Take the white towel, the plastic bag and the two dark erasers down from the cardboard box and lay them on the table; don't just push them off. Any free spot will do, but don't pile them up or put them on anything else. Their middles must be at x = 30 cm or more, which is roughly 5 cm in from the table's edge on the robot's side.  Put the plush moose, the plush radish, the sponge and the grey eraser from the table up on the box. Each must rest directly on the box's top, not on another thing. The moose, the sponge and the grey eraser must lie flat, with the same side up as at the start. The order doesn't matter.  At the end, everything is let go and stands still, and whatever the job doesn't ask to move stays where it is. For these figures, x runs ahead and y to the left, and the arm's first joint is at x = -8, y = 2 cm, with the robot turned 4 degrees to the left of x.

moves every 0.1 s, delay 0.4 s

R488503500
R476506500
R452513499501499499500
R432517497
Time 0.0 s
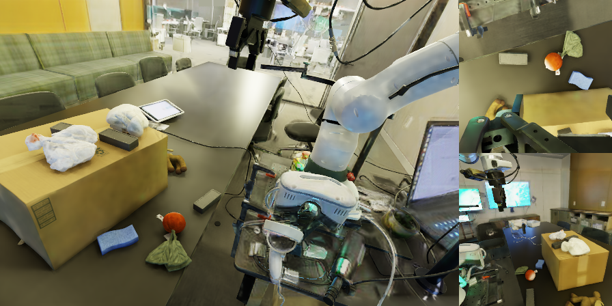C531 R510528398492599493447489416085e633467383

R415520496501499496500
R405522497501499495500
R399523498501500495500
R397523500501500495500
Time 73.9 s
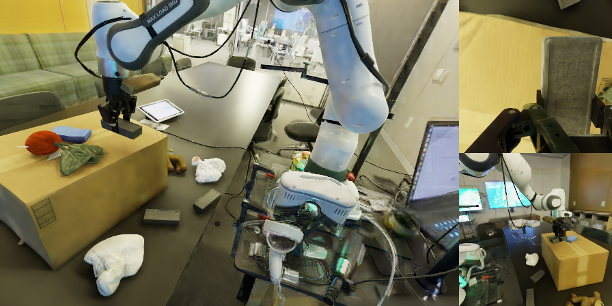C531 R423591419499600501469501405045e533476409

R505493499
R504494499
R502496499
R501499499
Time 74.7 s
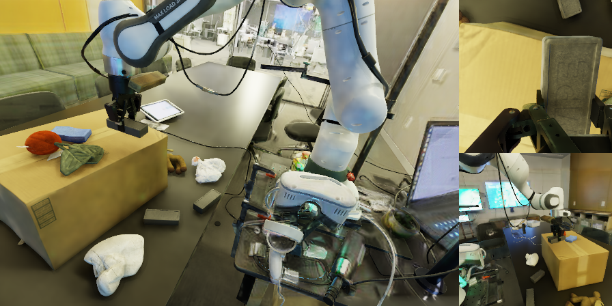C531 R427589419500600501472500404045e536473409

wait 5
R510503498499498500490
R521504496499495500490
R545508494500491500490
R566509492500487500490
R585510491500484501490
R596510491500483501490
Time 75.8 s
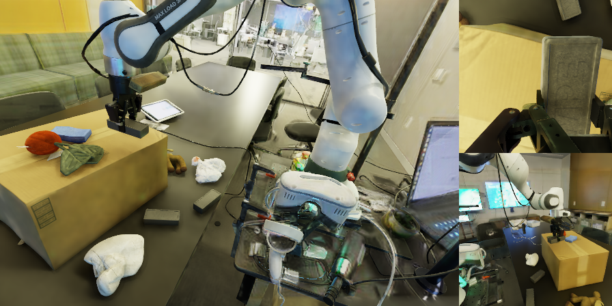C531 R428590418500600500473500404045e537472409

R595521496501482501490
R590532501501482501490
R572550509501481502490
R555563515501481502490
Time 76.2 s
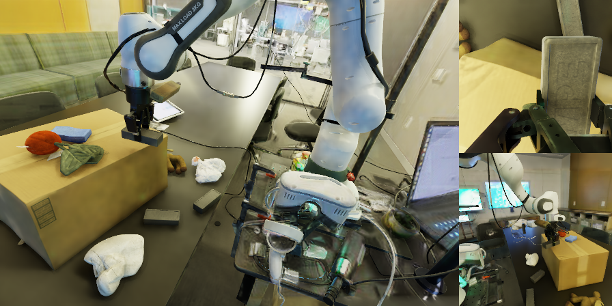C531 R446597416501600499487499401045e544467408

R535574522501481502490
R520582526501480501490
R507588528501480500490
R499592529500480500490
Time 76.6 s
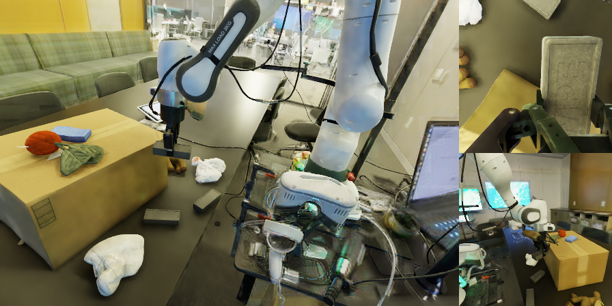C531 R469610417501600499505499400045e549464409

R491593530500480500490
R485593531500480501490
R483584526501485501490
R483575520501489501490
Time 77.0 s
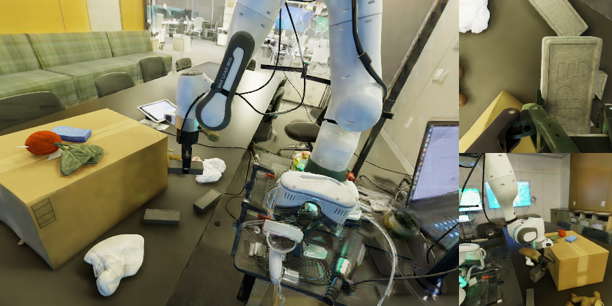C531 R477633424500600499523499403045e538474416

R485558512501492501490
R486545508501494501490
R487531506502496501490
R489522506502497501490
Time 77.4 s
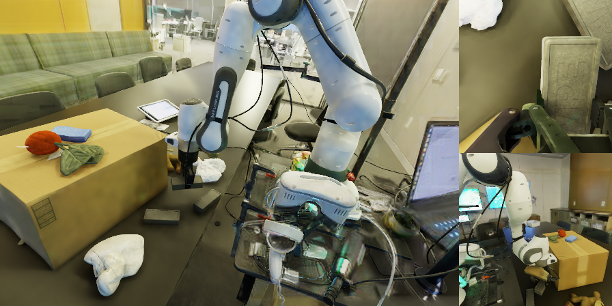C531 R477657431501600499537498407045e525490424

R490513505502497501521
R492508505502497501521
R493505504502497501521
R494504504502497501515
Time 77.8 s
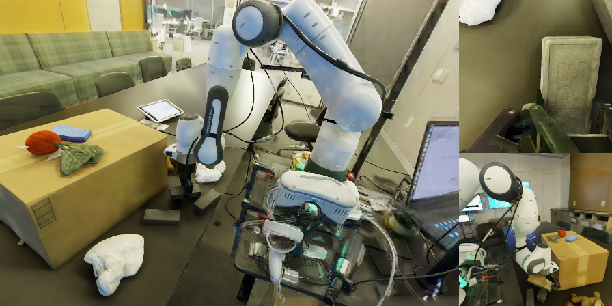C531 R475667431501600498539498408045e520501426

R494504504502497501506
R495504504502497501500
R496504503
R497504502
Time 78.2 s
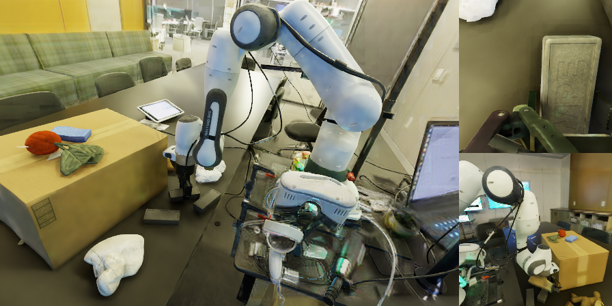C531 R474668431501600498539498408066e519503426

R498503501
hold
hold
hold
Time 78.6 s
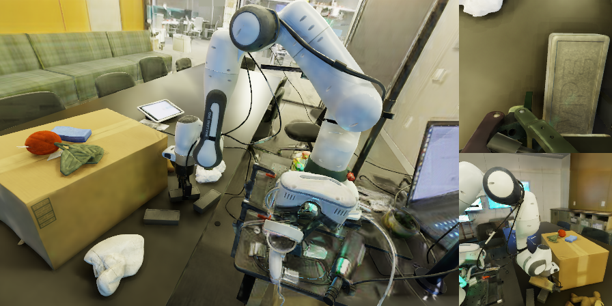C531 R473669432500600499542500409066e519504426

hold
hold
hold
hold
